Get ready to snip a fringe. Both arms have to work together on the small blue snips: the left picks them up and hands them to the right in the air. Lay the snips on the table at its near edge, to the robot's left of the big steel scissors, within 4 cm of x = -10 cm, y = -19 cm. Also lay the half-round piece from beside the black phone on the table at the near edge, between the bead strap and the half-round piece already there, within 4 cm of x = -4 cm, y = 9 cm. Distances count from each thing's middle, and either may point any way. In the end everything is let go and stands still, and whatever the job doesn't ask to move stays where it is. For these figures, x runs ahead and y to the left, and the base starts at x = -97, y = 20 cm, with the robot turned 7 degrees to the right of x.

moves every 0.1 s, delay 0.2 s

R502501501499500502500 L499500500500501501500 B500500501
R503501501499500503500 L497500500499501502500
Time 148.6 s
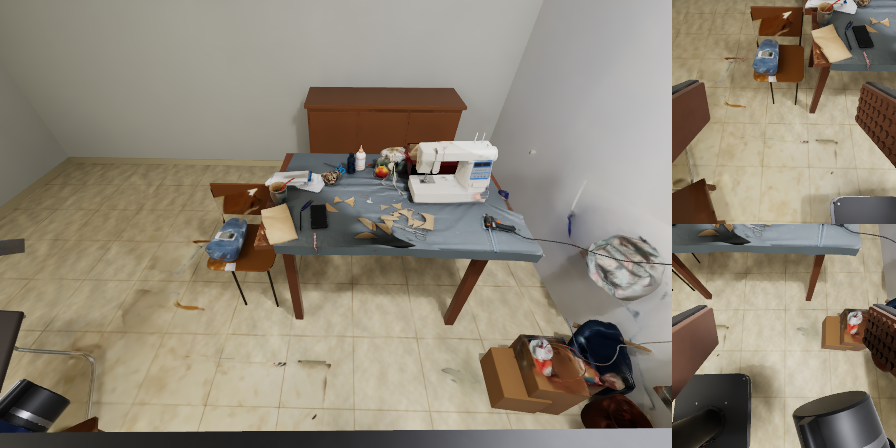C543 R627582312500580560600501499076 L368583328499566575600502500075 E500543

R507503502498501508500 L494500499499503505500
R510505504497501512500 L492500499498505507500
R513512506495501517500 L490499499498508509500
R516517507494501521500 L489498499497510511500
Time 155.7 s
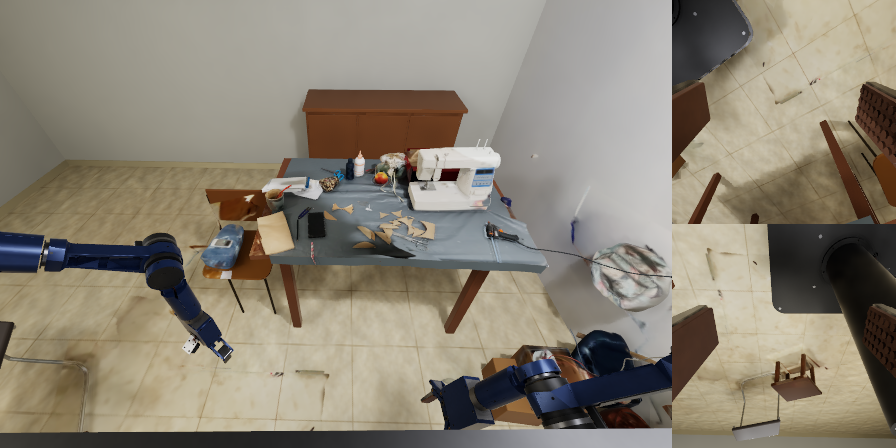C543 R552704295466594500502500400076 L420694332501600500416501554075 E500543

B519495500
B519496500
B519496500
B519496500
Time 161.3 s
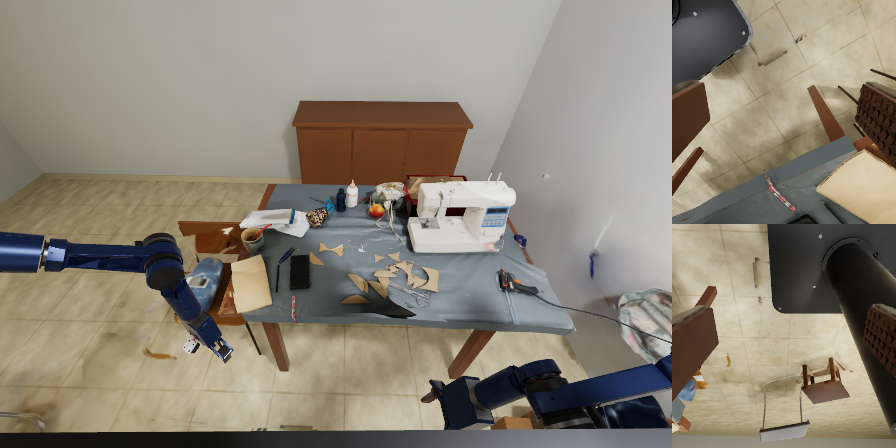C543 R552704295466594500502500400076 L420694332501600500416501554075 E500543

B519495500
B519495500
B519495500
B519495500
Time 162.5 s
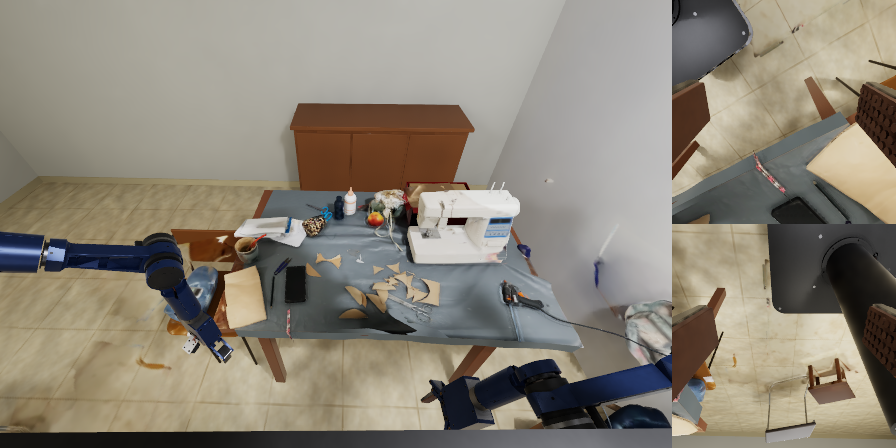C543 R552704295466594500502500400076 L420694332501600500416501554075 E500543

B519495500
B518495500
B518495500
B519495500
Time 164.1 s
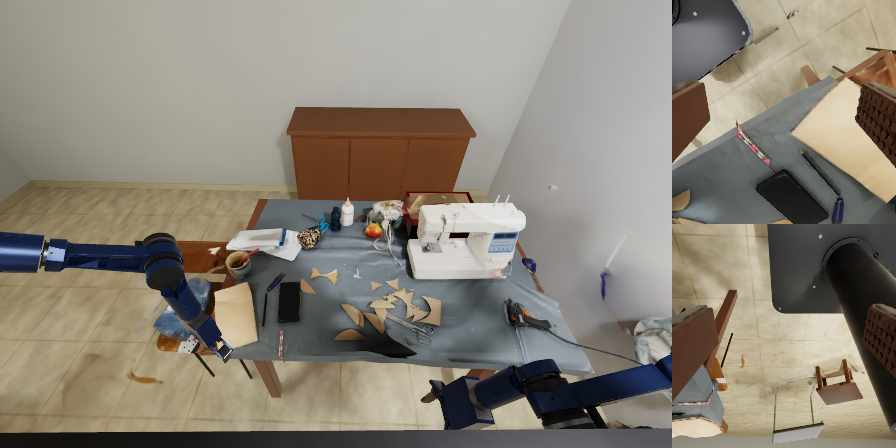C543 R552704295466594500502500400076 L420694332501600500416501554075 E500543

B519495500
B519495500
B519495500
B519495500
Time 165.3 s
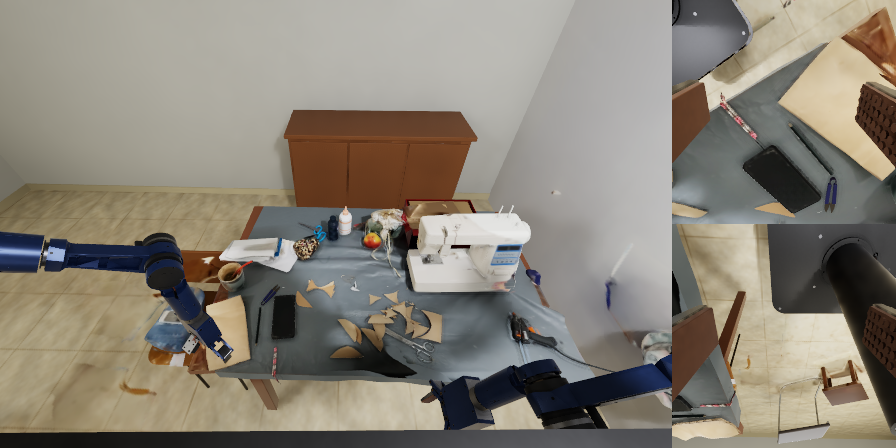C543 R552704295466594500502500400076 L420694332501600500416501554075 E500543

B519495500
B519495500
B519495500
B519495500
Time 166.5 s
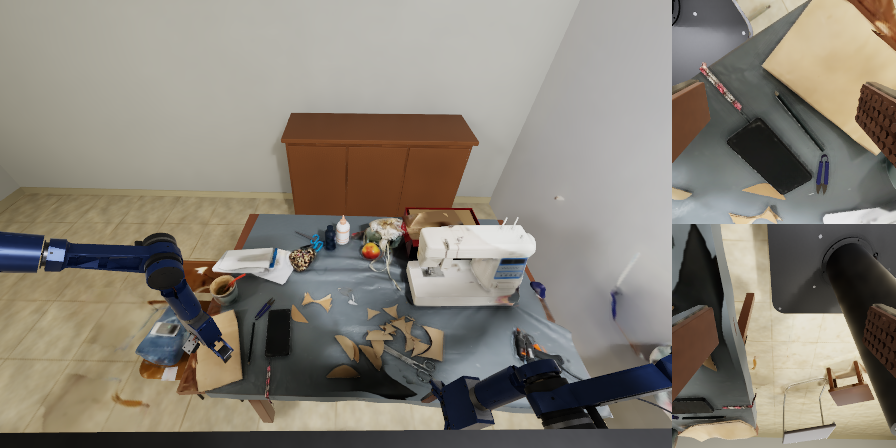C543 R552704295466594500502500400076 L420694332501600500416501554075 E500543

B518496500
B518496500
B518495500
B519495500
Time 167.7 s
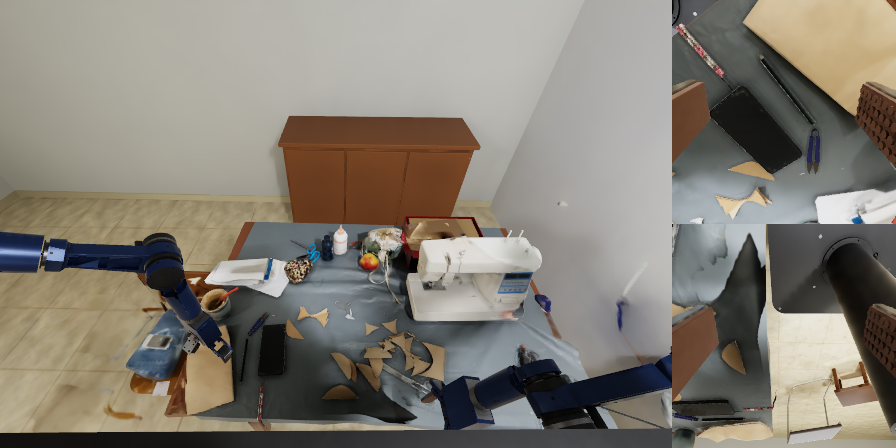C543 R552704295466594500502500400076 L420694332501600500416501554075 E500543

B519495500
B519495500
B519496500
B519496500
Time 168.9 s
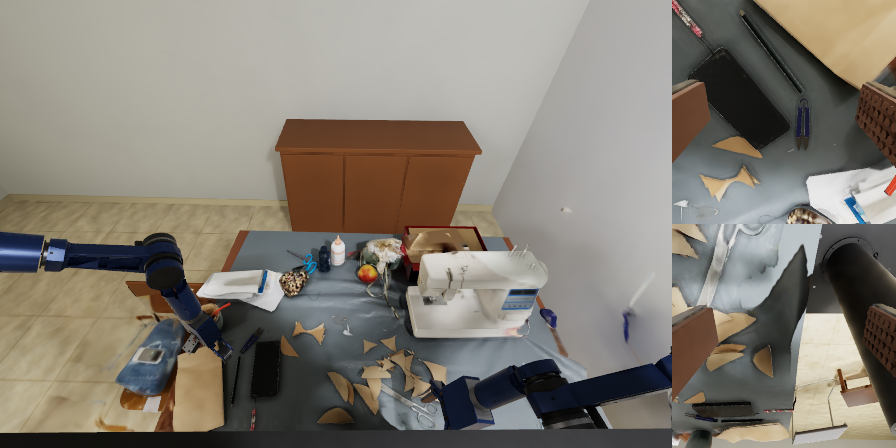C543 R552704295466594500502500400076 L420694332501600500416501554075 E500543

B519495500
B519495500
B519495500
B519495500
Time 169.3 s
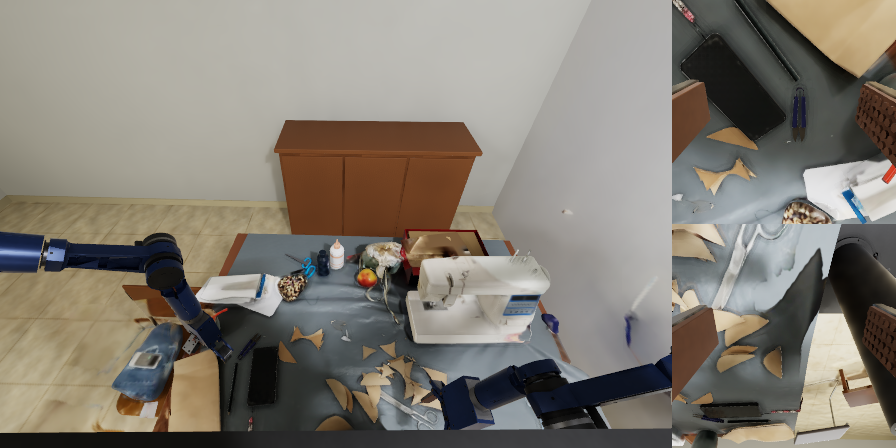C543 R552704295466594500502500400076 L420694332501600500416501554075 E500543

B519495500
B519496500
B519496500
B519496500
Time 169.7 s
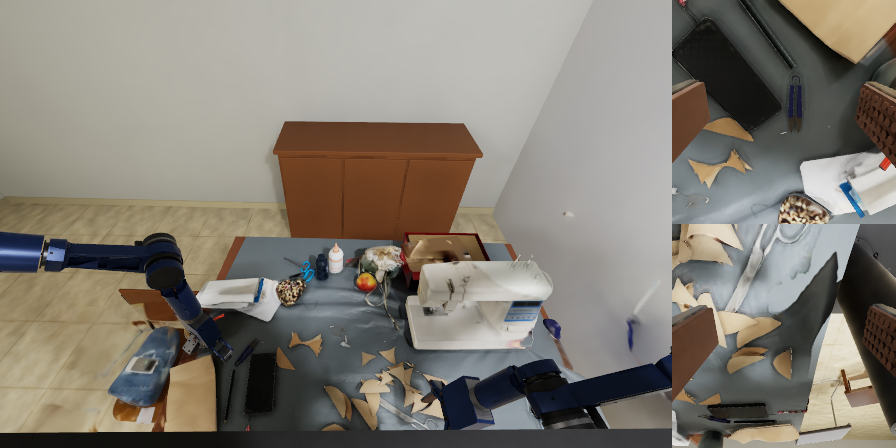C543 R552704295466594500502500400076 L420694332501600500416501554075 E500543

B519495500
B519495500
B519495500
B514496500
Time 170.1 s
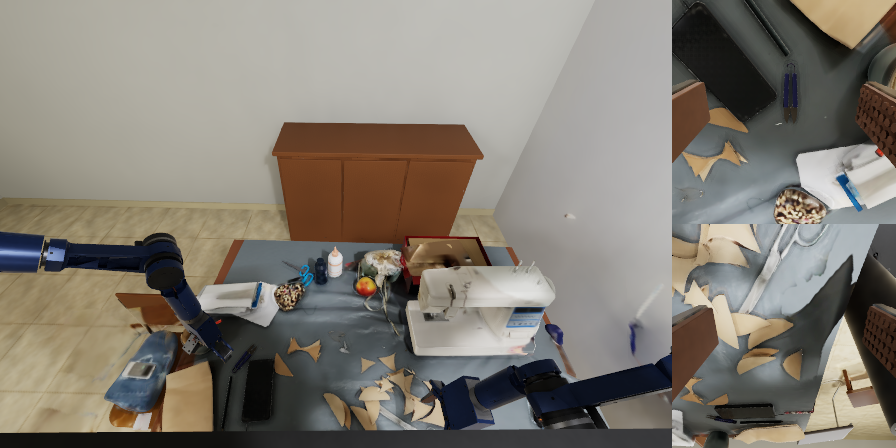C543 R552704295466594500502500400076 L420694332501600500416501554075 E500543

B509497500
hold
hold
hold
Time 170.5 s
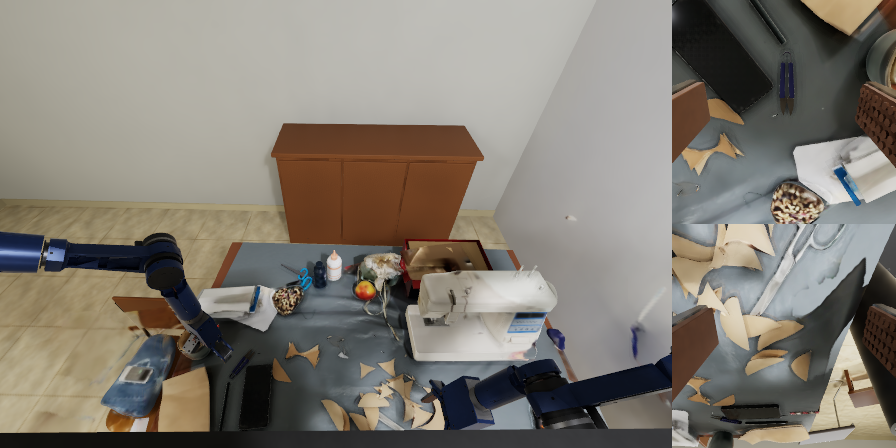C543 R552704295466594500502500400076 L420694332501600500416501554075 E500543

hold
L500508502500500500488
L500517503500499501488
L501531503500499501492
L502543505
L501547503
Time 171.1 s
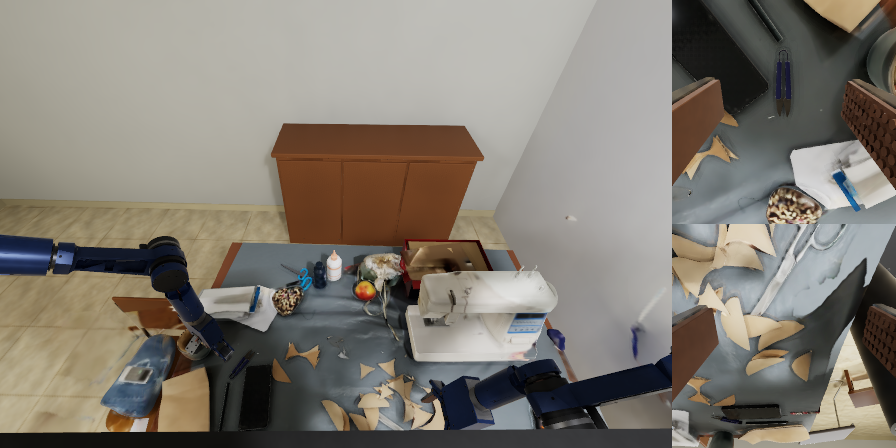C543 R552704295466594500502500400076 L420702334500600500415500553062 E500543

L501547501
L500536499
L501523498
L501511498
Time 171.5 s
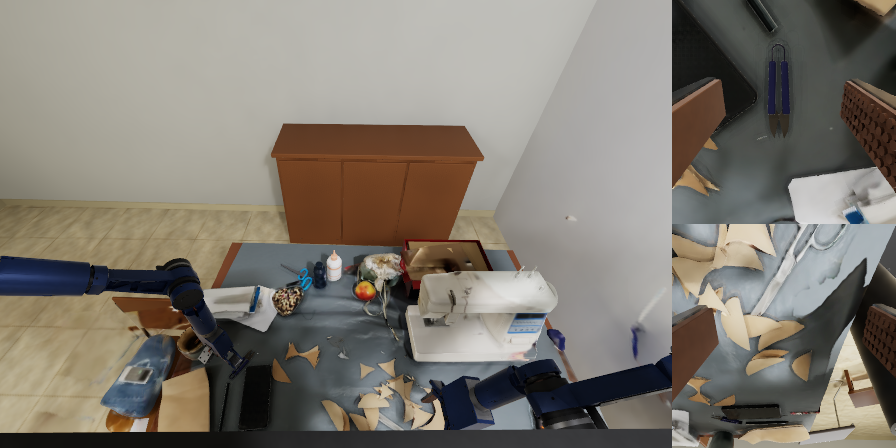C543 R552704295466594500502500400076 L420721335500600500415500553062 E500543

L500502498
hold
hold
L500508499500500500469
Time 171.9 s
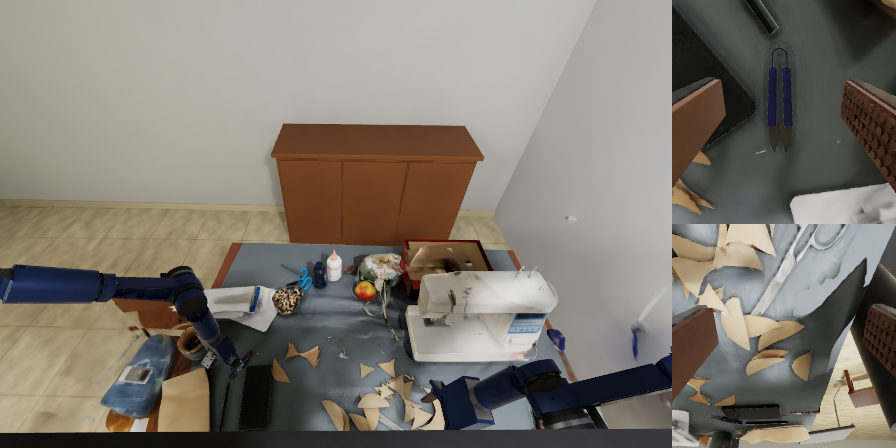C543 R552704295466594500502500400076 L420723335500600500415500553062 E500543

L501517498500500499469
L501522498500501500478
L500525498
L501519498
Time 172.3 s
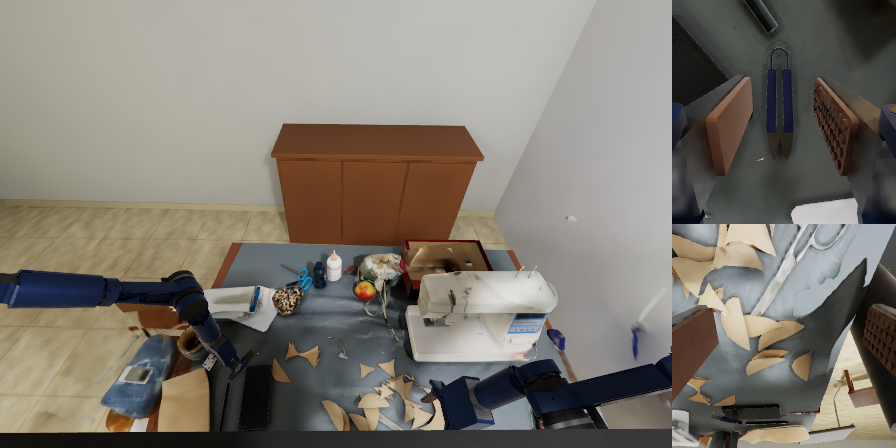C543 R552704295466594500502500400076 L420730335500600500416500554029 E500543

L500512498
L500505499
hold
hold
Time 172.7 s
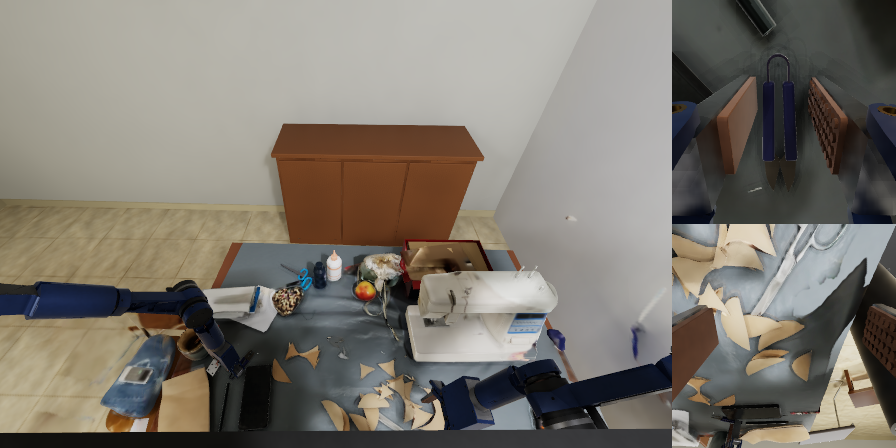C543 R552704295466594500502500400076 L420736335500600500416500554029 E500543

hold
L500500501500500499491
L500500500500500499491
L499499500500500500482
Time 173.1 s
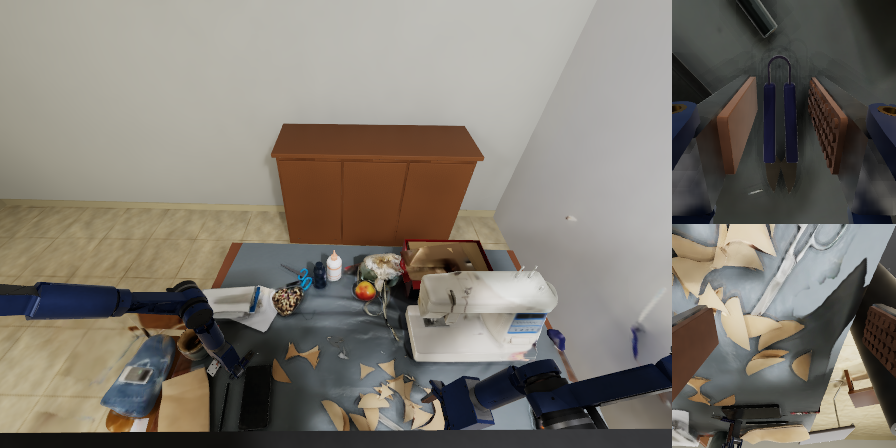C543 R552704295466594500502500400076 L421736335501600500416500554027 E500543

L500499500500500500485
L500500500500500500487
L500500500500500500492
L500499500500500500492
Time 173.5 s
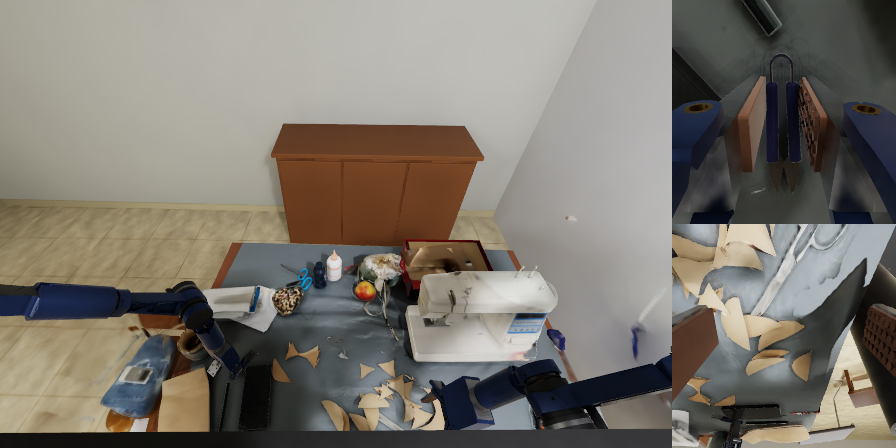C543 R552704295466594500502500400076 L421736334501600500416500554018 E500543

L500492500500500500492
L500486500
L505474499500501500490
L510464496501503500490
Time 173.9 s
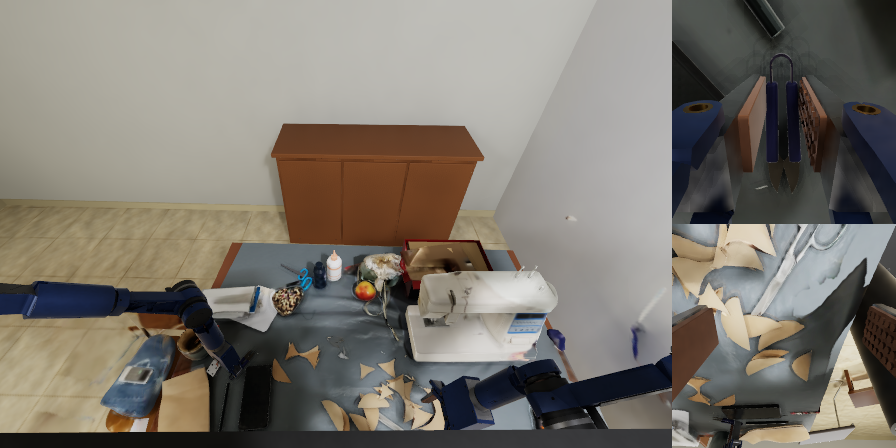C543 R552704295466594500502500400076 L421733334501600500416501554018 E500543

L530472487501510498490
L547484479501516497490
L553492475501517497490
L554496474501517497490
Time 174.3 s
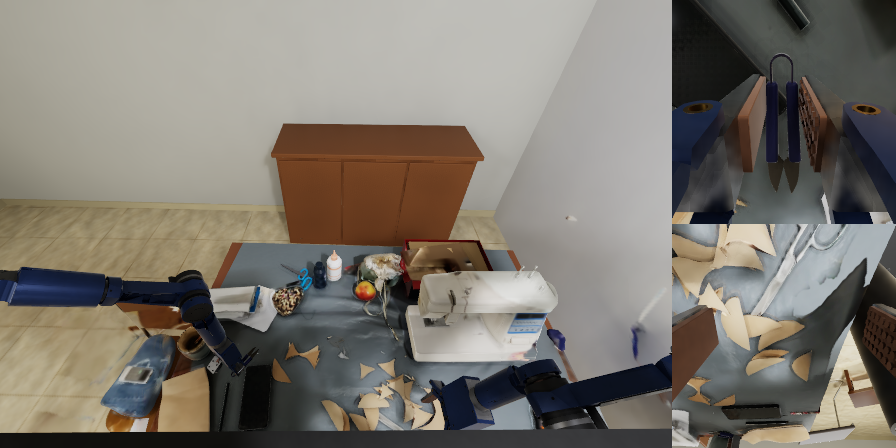C543 R552704295466594500502500400076 L432722329502600501424501565018 E500543

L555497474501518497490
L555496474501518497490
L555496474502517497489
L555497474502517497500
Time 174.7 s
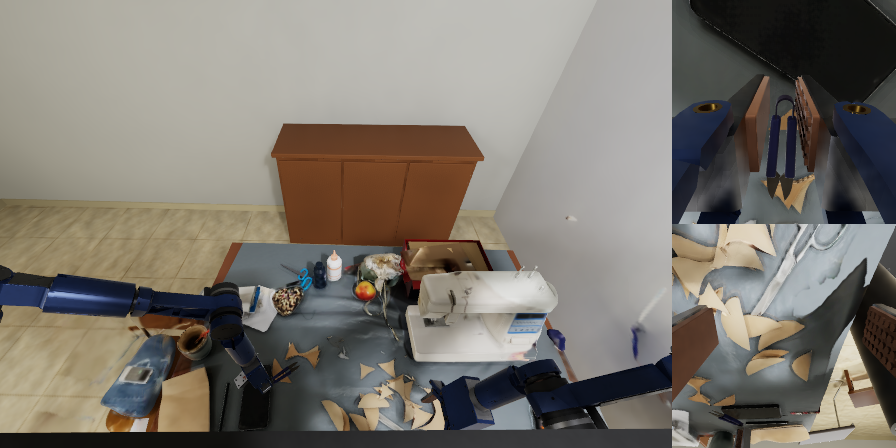C543 R552704295466594500502500400076 L456720318507600501444503583003 E500543

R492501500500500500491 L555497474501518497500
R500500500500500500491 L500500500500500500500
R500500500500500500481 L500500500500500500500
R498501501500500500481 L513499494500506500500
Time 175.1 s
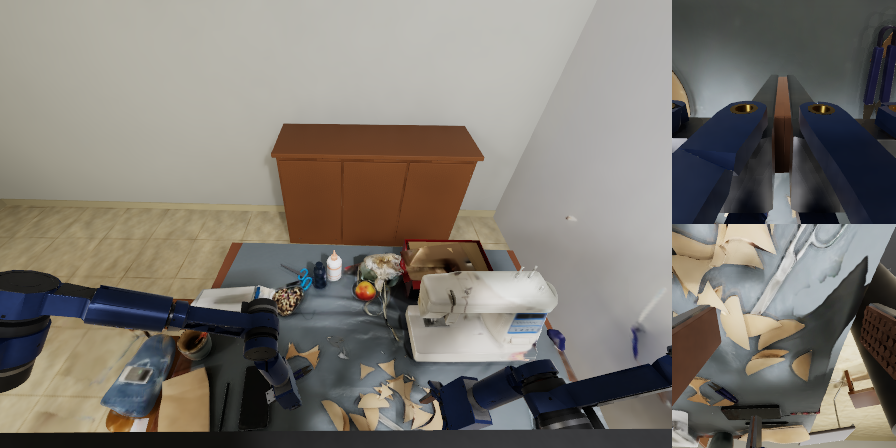C543 R551704295465594500502500400067 L471719311511599502459503591000 E500543

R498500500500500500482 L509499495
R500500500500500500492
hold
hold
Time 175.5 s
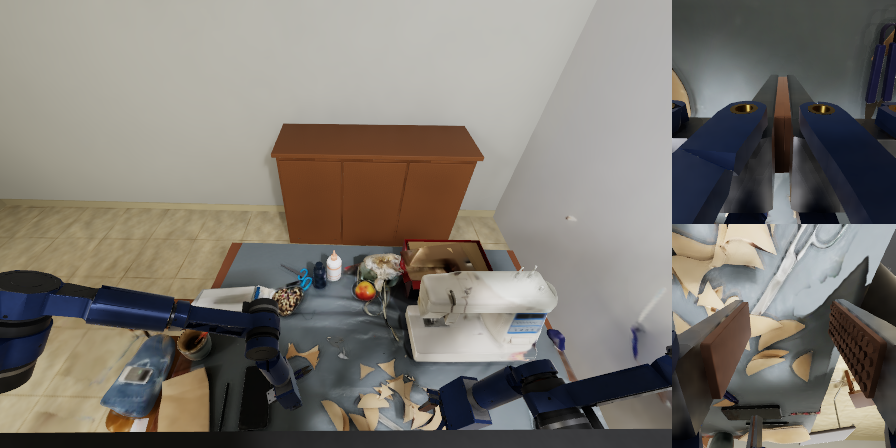C543 R551705295466594500501500400044 L473720310510599501463503593000 E500543

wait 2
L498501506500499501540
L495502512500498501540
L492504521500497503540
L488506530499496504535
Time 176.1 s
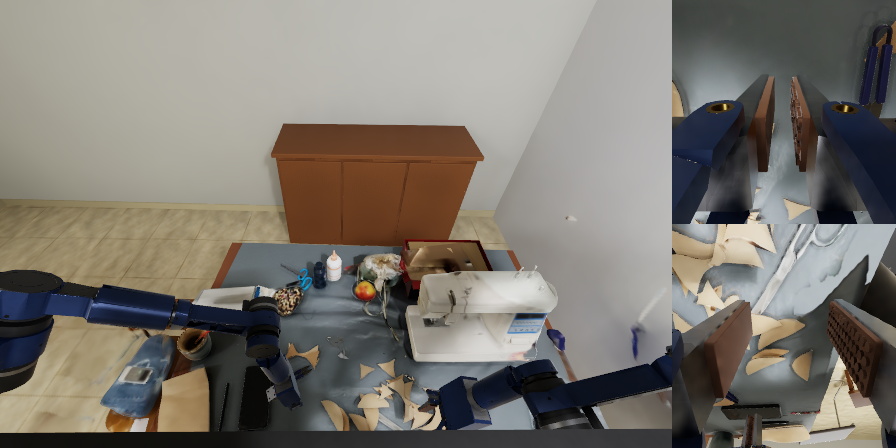C543 R551705295466594500501500400044 L472720312509600501461502592028 E500543

L487506533499495504522
L488507533500495505511
L492505524500496504500
L495503515500497502500
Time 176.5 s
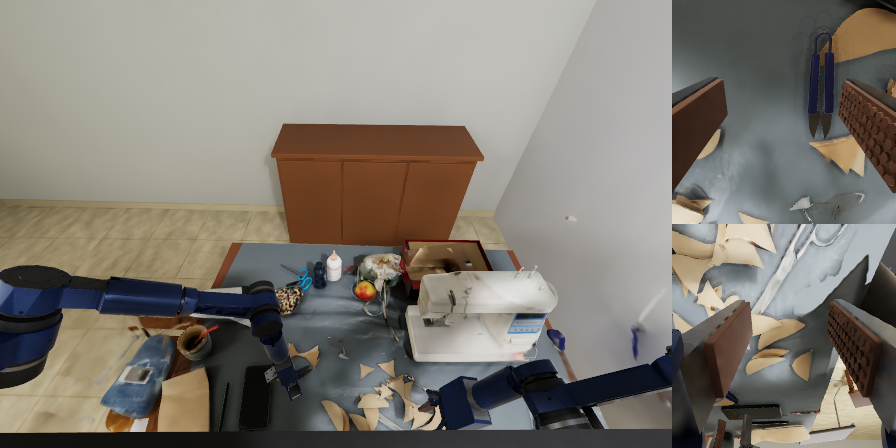C543 R551705295466594500501500400044 L467724326502600501455500589062 E500543

L497501508
L499500502
hold
hold
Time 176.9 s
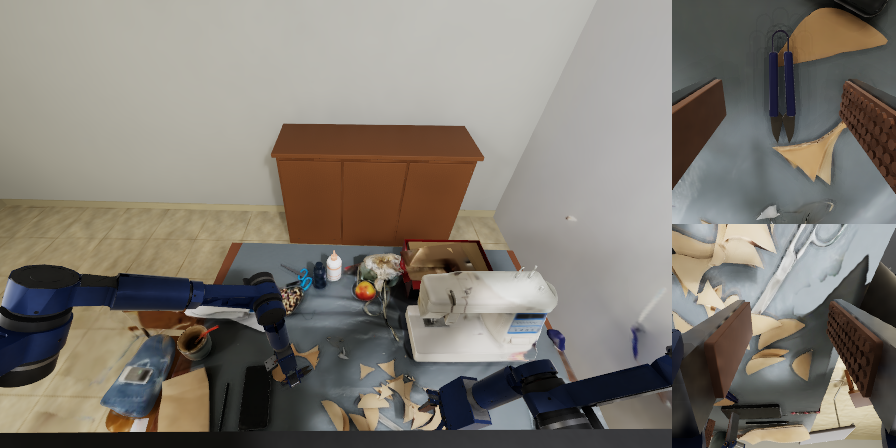C543 R551705295466594500502500400044 L465724330500600501453499588062 E500543

L502508500499499500491
L503516500499498500491
L502521499499498500481
L501524499499499500484
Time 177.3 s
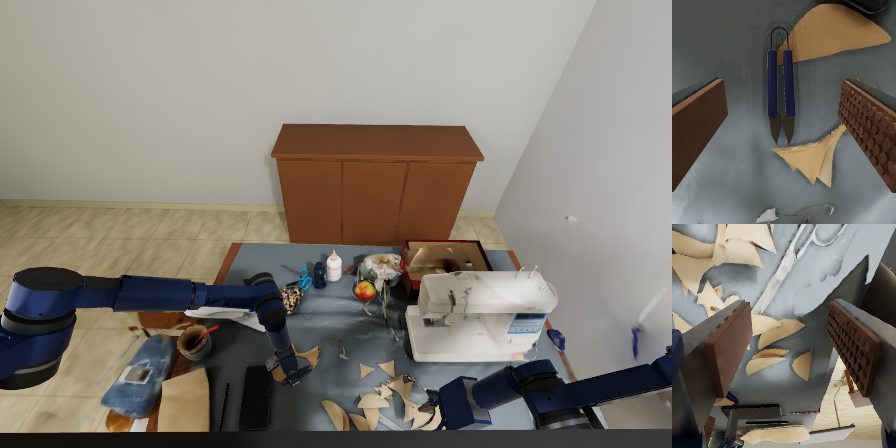C543 R551705295466594500502500400044 L466728331500600500451500587054 E500543

L500518499500500500489
L499511500
L500505499
hold
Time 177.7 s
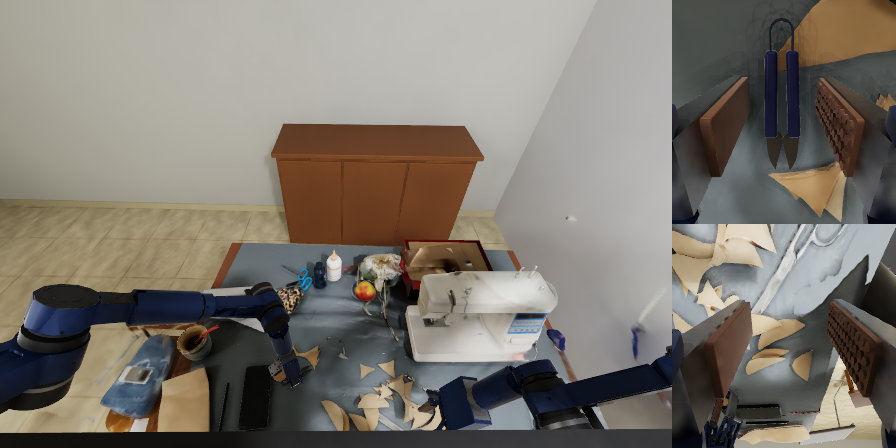C543 R551705295466594500502500400044 L466736331500600500451500587037 E500543

hold
hold
L500500499500500500494
L499501499500500500494
L499501499500500500481
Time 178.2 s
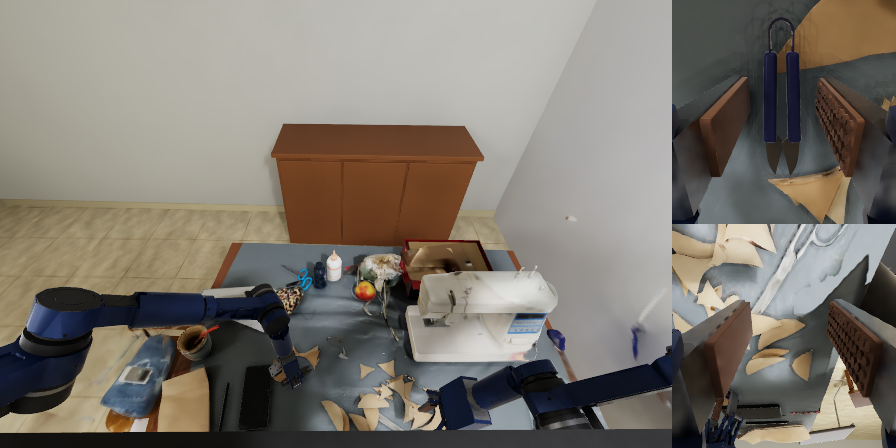C543 R551705295466594500502500400044 L466736331500600500451500587036 E500543

L500500499500500500481
L500500500500500500483
L500500500500500500486
L500499500500500500491
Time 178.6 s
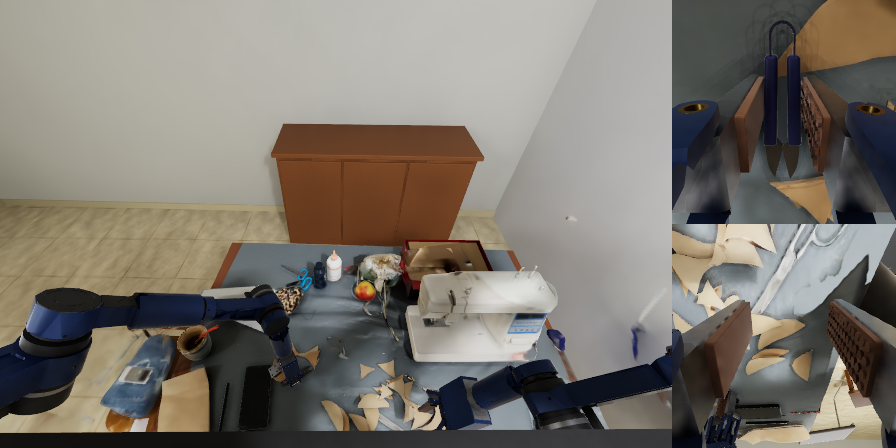C543 R551705295466594500502500400044 L466736330500600500451501587020 E500543

L500499500500500500491
L500500500500500500491
hold
hold
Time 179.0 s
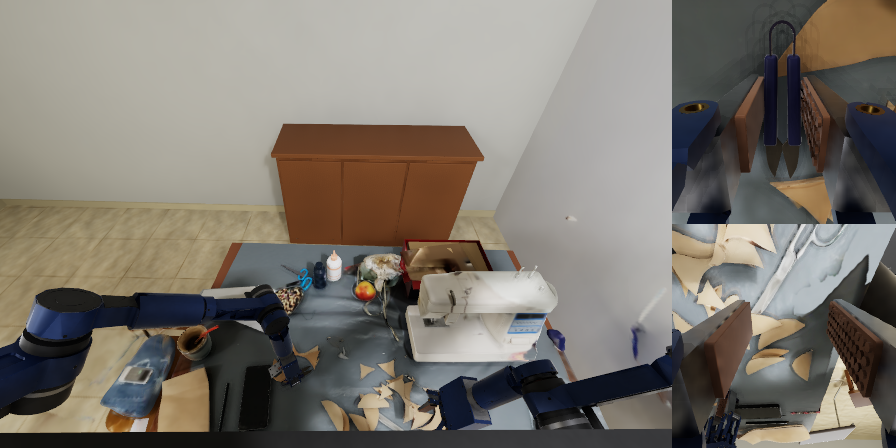C543 R551705295466594500502500400044 L466736330500600500451501587020 E500543

hold
L500492500
L500484500
L505472497500502499490
L509463494500503499490
L524471483501508497490
L535483475502513496490
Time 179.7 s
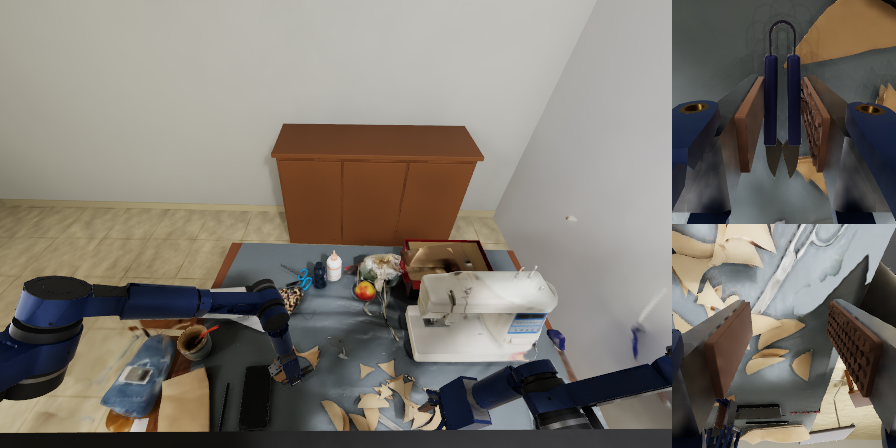C543 R551705295466594500502500400044 L468726328501600499453502588020 E500543

R493500501 L539490470501514496490
R485501502500500499500 L541494469501514496490
R470503505500500498500 L541495468501514496490
R458505507500500498500 L541494467501514495490
